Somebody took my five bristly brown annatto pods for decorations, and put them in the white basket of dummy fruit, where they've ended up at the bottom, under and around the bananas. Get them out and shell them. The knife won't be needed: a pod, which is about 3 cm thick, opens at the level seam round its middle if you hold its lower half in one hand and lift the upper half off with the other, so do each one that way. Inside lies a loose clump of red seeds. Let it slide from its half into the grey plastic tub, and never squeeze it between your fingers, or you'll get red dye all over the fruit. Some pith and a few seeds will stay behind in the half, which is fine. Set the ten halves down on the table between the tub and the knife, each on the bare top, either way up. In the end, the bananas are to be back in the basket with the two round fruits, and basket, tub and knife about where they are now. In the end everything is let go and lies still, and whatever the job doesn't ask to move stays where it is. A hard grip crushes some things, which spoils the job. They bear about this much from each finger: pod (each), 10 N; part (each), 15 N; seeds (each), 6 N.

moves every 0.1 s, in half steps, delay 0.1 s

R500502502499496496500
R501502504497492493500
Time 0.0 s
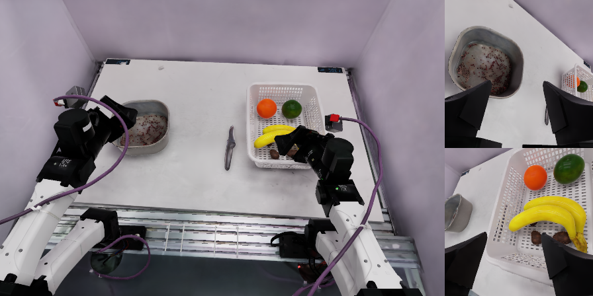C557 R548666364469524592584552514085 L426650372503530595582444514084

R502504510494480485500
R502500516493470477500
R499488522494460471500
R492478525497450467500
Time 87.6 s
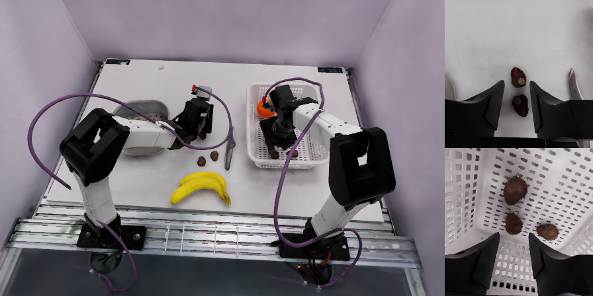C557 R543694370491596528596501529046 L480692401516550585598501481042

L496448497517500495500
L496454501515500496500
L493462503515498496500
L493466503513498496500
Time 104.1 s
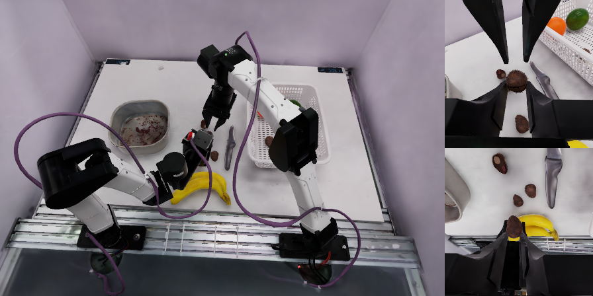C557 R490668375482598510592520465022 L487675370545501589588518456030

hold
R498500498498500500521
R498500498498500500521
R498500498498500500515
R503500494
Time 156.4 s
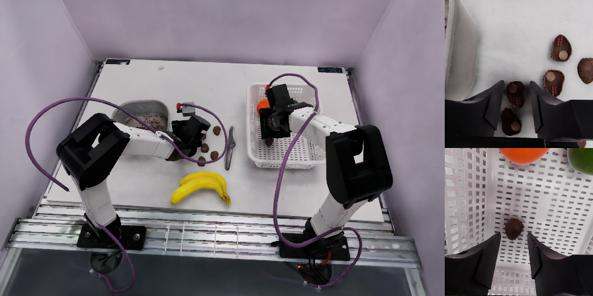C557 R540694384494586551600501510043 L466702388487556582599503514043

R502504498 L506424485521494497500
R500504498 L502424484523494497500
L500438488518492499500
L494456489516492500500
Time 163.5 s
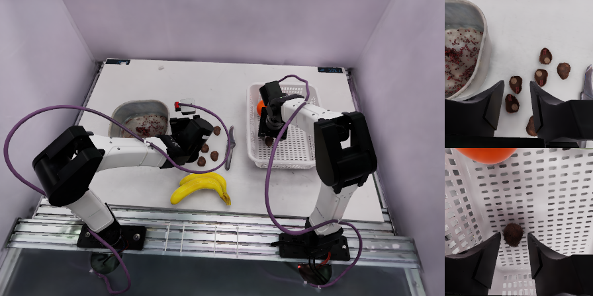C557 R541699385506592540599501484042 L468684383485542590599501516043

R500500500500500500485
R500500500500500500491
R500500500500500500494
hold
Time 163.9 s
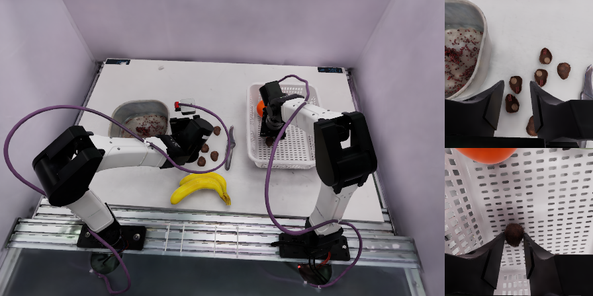C557 R541699385506592540599501484030 L467684383485542590599501516043

hold
hold
R500500500500500500506
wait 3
R500488498 L505494495504504501500
R500478498 L512490490506510501500
R498448498495504503500 L524478477512520502507
R499424494489506506500 L535468467518528503507
R500424488489508508500 L531466468518526503506
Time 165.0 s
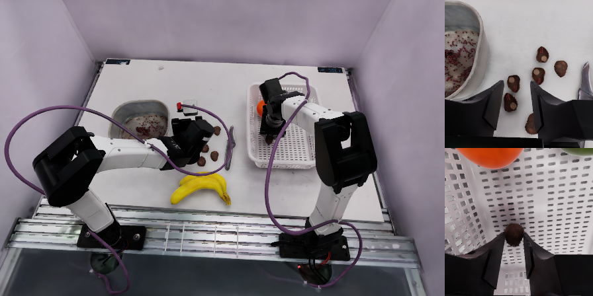C557 R540695387506591540599501484030 L470684381488540591599503511046

R499422478482510511500 L535454473522528499500
R500428462474512514500 L532452475522528499500
R500416460471514516500 L533454469524530502500
R502442464476512514500 L526460476520524499500
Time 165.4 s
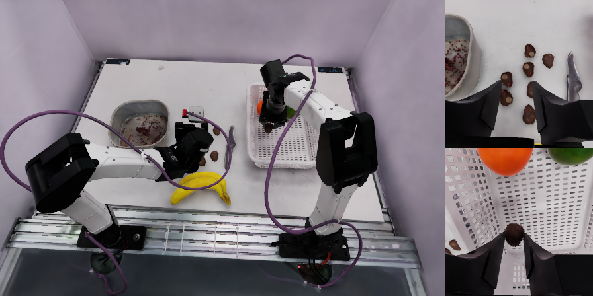C557 R538681389502592539598506480030 L475681377500533594600505498050

R491456452468512513500 L531458472520526499500
R479466442461512514500 L531460466522528499500
R471460449463514517500 L532462460522530499500
R454468442465516519500 L535464455524532500500
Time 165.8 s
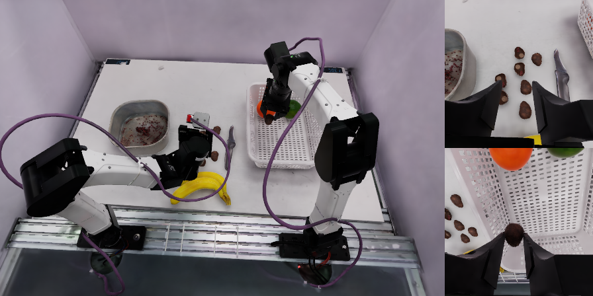C557 R537669388498594533596511474030 L479677372512526596599508485050

R438484432463516519500 L534464453525534498500
R426498428463514519500 L532466452525532498500
R412512428463514519500 L532466450525532498500
R410518429465516519500 L532462452525532496500
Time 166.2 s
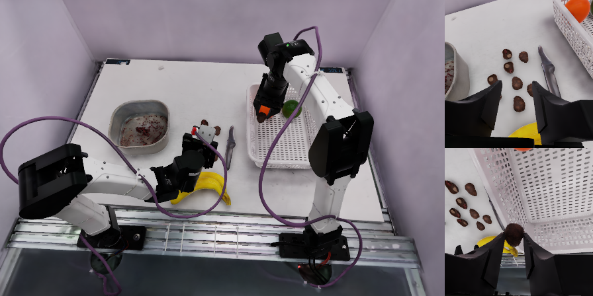C557 R529664384493597525593515466030 L484676365526519595595514471050

R409522433467518519500 L530464448525534496500
R435518448474514514500 L520468463519526495500
R439526452476514514500 L521468469519524493500
R444534455476514512500 L520468473517522493500
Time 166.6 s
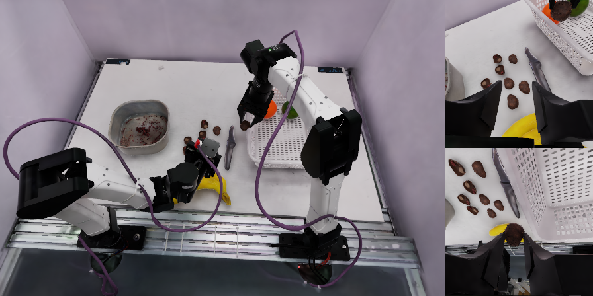C557 R516666377487598516590518460030 L489674359539512591590518460050

R442542455474514512500 L523476471517522495500
R442546455474512512500 L521482471515522496500
R449546462476510512500 L519492485512518498500
R460542468480510511500 L517500495510514498500
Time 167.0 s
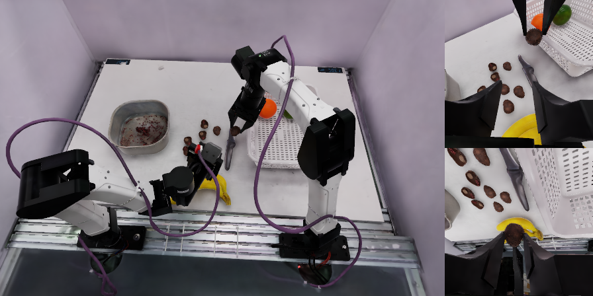C557 R508669373482598510586520453030 L492671356547505588586520453050

R466538471482508509500 L516502500508512499500
R472534473483506507500 L514500502507510497500
R474530474485504506500 L512494504507510495500
R479528477485502504500 L507490505505508495500
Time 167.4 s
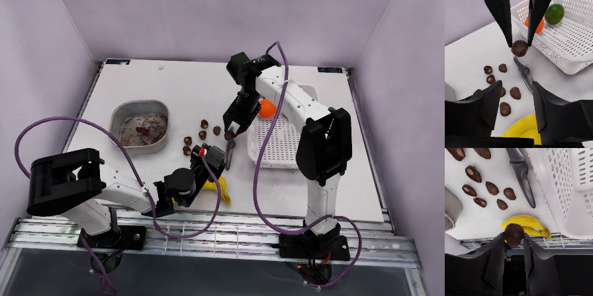C557 R505672372480598508584522449030 L495673356551505586583523450050

R486528476486502502500 L507492509505506495500
R489526476486500502500 L506490511505504495500
R493524477486500502500 L508492513505504495500
R496522475486500502500 L508488511503504492500
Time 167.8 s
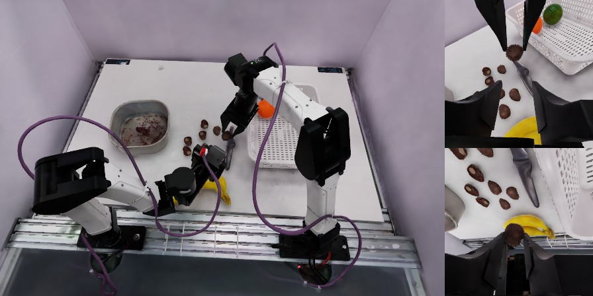C557 R503672372479597508583522448030 L495675357552505585582524449050

R496524475486500500500 L509482507503504490500
R496524475486498500500 L508478503505504491500
R497520479488498500500 L506478503505502491500
R496512485492498501500 L506480503503502490500
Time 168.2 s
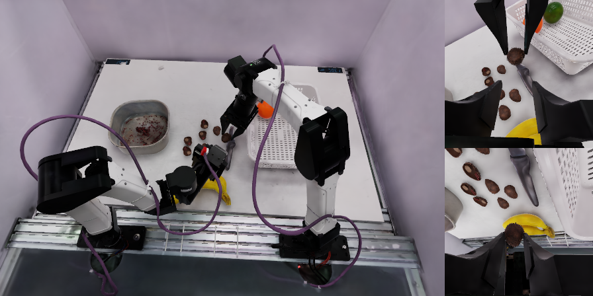C557 R503674370479598505582521447030 L495675358552505585582524448050

R500504490 L506480503503502492500
R501498494 L504482503503502492500
R503498496 L502486502503502494500
L500490500
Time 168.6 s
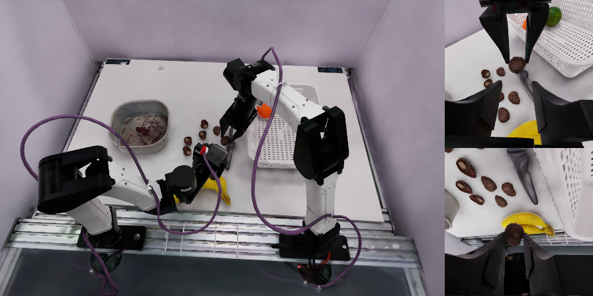C557 R502675369478597502583520447030 L496673358553502585583522448050

L500496500
hold
hold
hold
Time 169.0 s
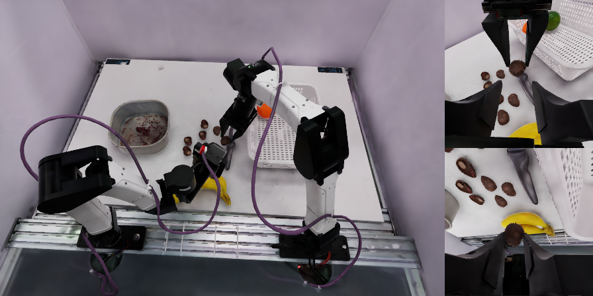C557 R502675369478598502583519447030 L496673358553501585583521448050

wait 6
L501504504
L503506509
L511512520
L516516527
L520514525
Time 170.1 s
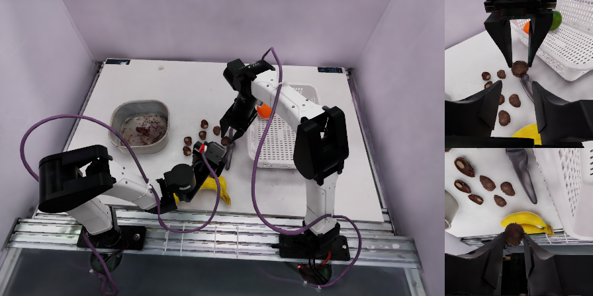C557 R502675368478598501583519447030 L496674360552502585583522448050

L521508521500502498495
L522500517501502496495
L519500519501502496494
L518502517500502498495
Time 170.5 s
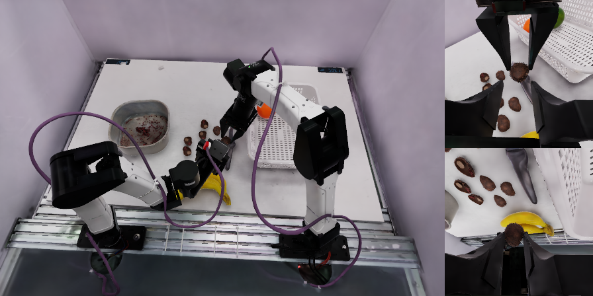C557 R502675368478598501583519447030 L498676363552503585583522448045

L516504515500502498495
L518504515
L516504513
L515502510
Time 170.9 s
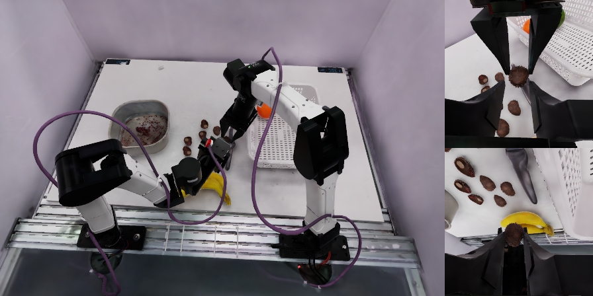C557 R502675368478598501583519447030 L499676365553503585582522448040

L513500508
L511498506
L509498505
L507500505
